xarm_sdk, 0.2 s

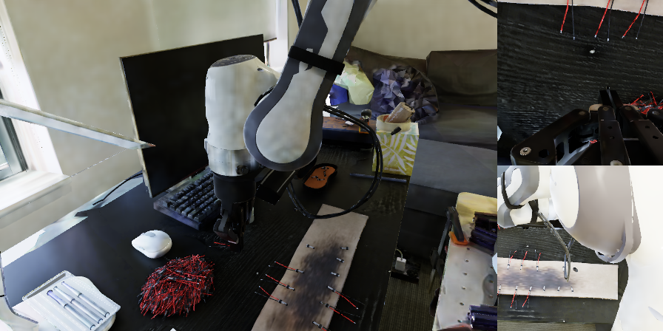R 479 186 71, 3 2 -100, -17 99 2, 4. Camera 158 611 497, 50 -75 -44, -84 -54 -5
arm.set_servo_cartesian([479.3, 185.9, 71.3, 179.1, 2.0, -170.2])
arm.set_gripper_position(43)

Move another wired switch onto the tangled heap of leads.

arm.set_servo_cartesian([510.7, 214.9, 64.9, 180.1, 2.2, -170.3])
arm.set_gripper_position(0)
